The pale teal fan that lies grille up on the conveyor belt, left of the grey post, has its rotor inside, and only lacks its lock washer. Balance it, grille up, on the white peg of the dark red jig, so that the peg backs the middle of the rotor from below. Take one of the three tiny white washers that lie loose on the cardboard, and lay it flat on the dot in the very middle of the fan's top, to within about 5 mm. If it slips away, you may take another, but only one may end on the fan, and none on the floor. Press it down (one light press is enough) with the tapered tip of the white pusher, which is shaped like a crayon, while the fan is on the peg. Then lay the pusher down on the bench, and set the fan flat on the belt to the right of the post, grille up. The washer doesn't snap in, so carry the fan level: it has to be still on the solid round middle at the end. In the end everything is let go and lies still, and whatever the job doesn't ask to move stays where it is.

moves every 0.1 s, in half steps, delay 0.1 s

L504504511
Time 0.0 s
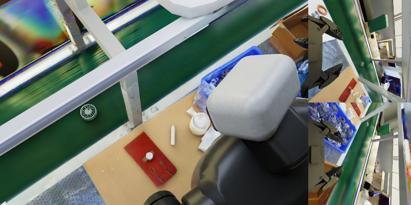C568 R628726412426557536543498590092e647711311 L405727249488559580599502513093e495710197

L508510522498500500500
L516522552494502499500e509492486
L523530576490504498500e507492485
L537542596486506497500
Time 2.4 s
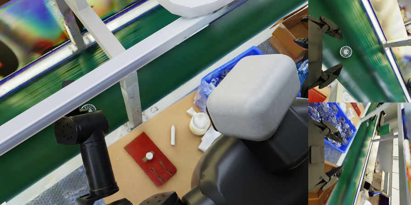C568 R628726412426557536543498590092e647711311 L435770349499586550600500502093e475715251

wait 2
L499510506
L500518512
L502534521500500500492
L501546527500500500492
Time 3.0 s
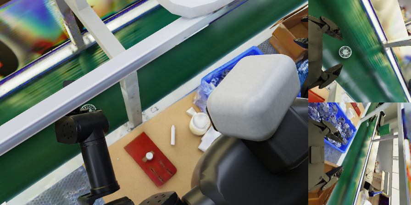C568 R628726412426557536543498590092e647711311 L435773351498586550600501502092e476715253

L505550517498498498489
L502544509498498498493
L501532504500500498494
L502524500
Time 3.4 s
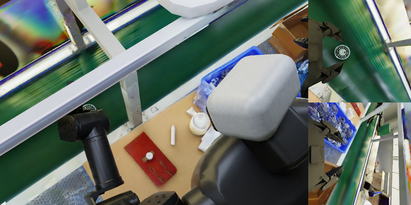C568 R628726412426557536543498590092e647711311 L435782354498587550600501502081e479716256

L502514498500500500475
L504506499500500498476e493498496
L502502500500500498482e493496496
L496500497498500502492
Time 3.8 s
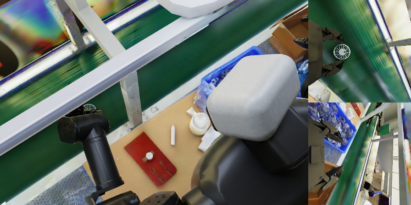C568 R628726412426557536543498590092e647711311 L435784354499586550600500502065e479716256

L500500500500500500492
L500500500500500500492
hold
hold
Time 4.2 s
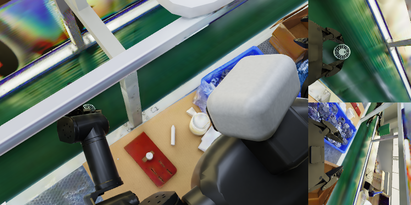C568 R628726412426557536543498590092e647711311 L435784354499587550600500502065e478716256

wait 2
L505488497
L508476493500504500490
L517450479502512500490
L524434464500514502490
L545442440499518504490
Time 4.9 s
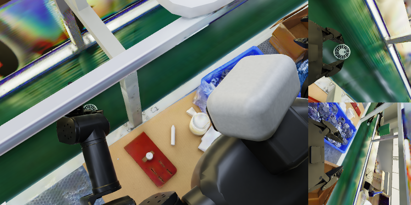C568 R628726412426557536543498590092e647711311 L438777351503587550600499497065e477716251

L567456424502522502490
L582476403500522502490
L584480399500522502490
L587482396500522500490
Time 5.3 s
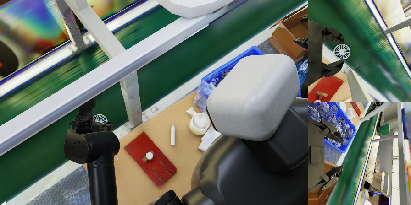C568 R628726412426557536543498590092e647711311 L452768335509587549598500482065e476715232

L585482395500522500490
L587482398500522500490
L589484398500522500490
L584484401500522500490
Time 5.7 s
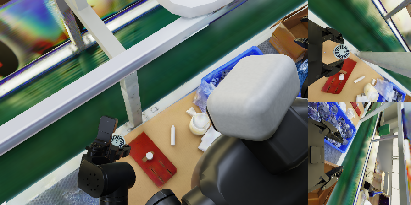C568 R628726412426557536543498590092e647711311 L470765314517586547594500467065e481711210

L577484404498520500490
L561488421498514502490e549460420
L550490439500512502490e548464436
L539494461500508498490
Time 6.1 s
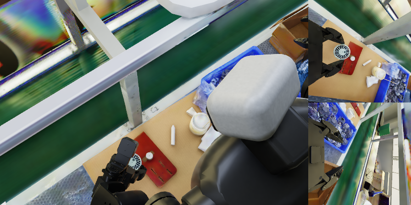C568 R628726412426557536543498590092e647711311 L485762297522587544589500455065e489703192

L520496474
L507496487
L501498496
hold
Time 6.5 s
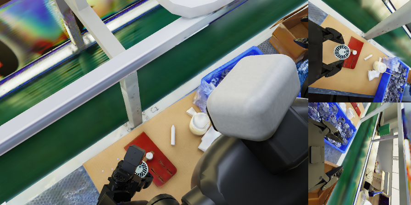C568 R628726412426557536543498590092e647711311 L489762292524587544588499453065e493700187

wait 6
L508500512
L514502523
L531506547
L543510566500504500490
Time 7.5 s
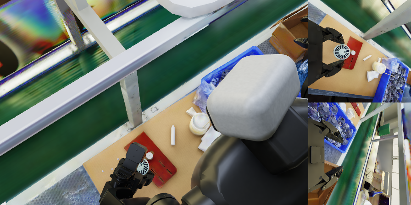C568 R628726412426557536543498590092e647711311 L490762296523587544589500453065e491702190

L545514560
L533516548e500536549
L519524526e520524523
L514530511
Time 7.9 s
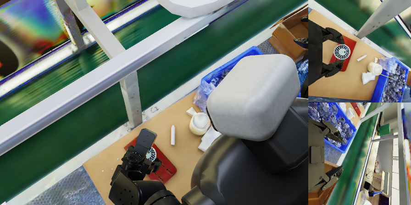C568 R628726412426557536543498590092e647711311 L497765306524587544588500452065e488710201

L504526501
L501520496
L500510498500500500519
L500504498500500500519
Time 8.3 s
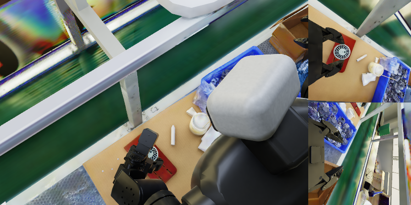C568 R628726412426557536543498590092e647711311 L498769307524587544587500452066e491711201

L502502498500500500515
L500502498500500500506
hold
hold
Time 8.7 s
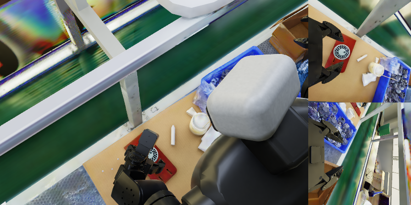C568 R628726412426557536543498590092e647711311 L498769307524587544587501452082e491711201

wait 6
L500486500498506502500
L500472500495512505500
L489448504493528515500
L484432501490540520500
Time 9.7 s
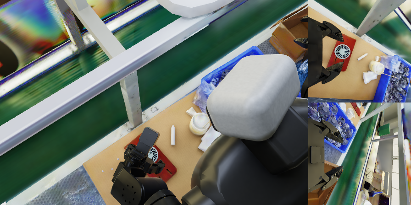C568 R628726412426557536543498590092e647711311 L498766306525589539584500446082e484710204

L443458490488546526467
L416494480486550526467e423442504
L394520470482546527460e445442489
L388524470484544527462
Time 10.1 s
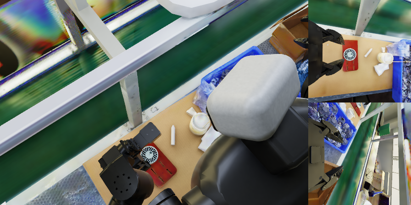C568 R628726412426557536543498590092e647711311 L487760303521595522560505420054e464700211

L397538472484544527464
L403552474484544527477
L427558477483540521489
L441556481486532518500
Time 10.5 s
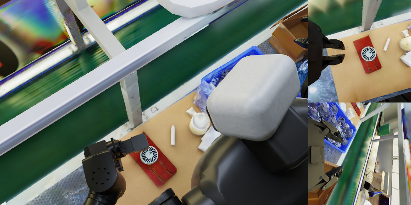C568 R628726412426557536543498590092e647711311 L468769297508600506529504404015e456691210

L464540488491522512500
L477526491494512507500
L490510498497506504500
L494502501
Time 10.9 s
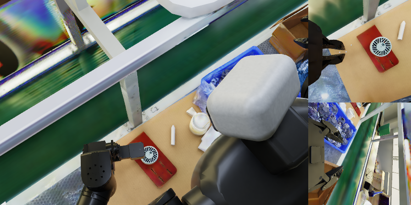C568 R628726412426557536543498590092e647711311 L462777295501600500515500401013e454690212

hold
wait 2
L502510502
L504520501
L504522499
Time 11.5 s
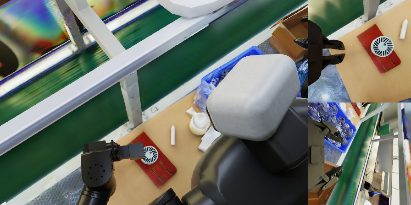C568 R628726412426557536543498590092e647711311 L461778295500600500514500401013e454691213

L502520498
L502516498
L502514498
L502508498
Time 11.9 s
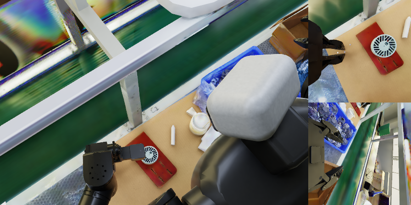C568 R628726412426557536543498590092e647711311 L462781295500600500514500401013e455692213

hold
hold
hold
L502502498502500500493
L502500498500500500493
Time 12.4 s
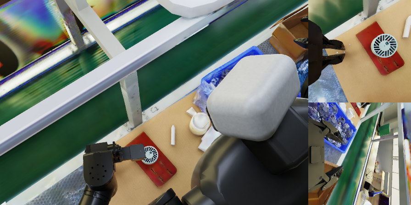C568 R628726412426557536543498590092e647711311 L462782295500600500514500401012e455693213

hold
hold
hold
hold
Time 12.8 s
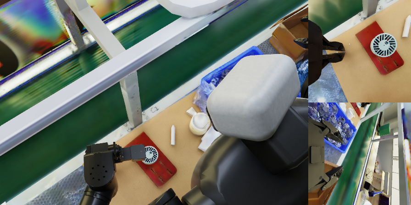C568 R628726412426557536543498590092e647711311 L462782295500600500514500401004e455693213

L505488503
L511476504
L526450512
L534430513
L543430519
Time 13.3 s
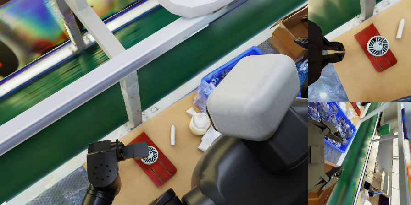C568 R628726412426557536543498590092e647711311 L466776295500600498515498401004e455693214

L549436520
L561450523
L566458524
L575470524
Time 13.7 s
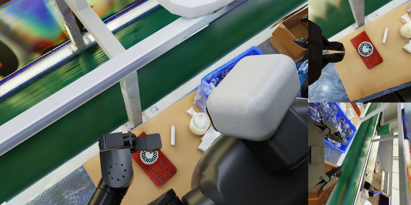C568 R628726412426557536543498590092e647711311 L475764298499600499515499401004e456696218

L580478527e511532553
L581488525e484504574
L575494522
L552498513
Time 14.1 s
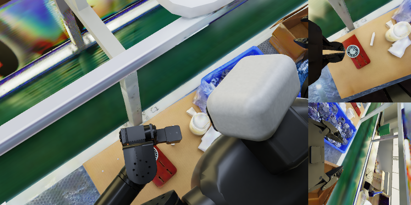C568 R628726412426557536543498590092e647711311 L491761303500600500516500401004e457701230

L533498509
L515498505
L505496503
L500498500
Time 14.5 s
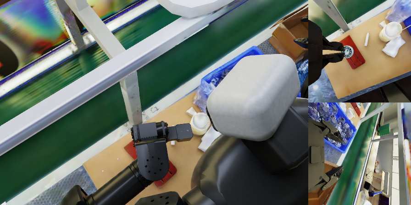C568 R628726412426557536543498590092e647711311 L497761305500600500514500401004e454699240

hold
hold
hold
L502506498
L502516498
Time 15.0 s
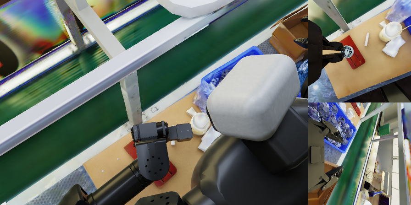C568 R628726412426557536543498590092e647711311 L497761305500600500514500401003e454698240

L503520496
L503518496e489486512
L503514496e484480517
L498508500
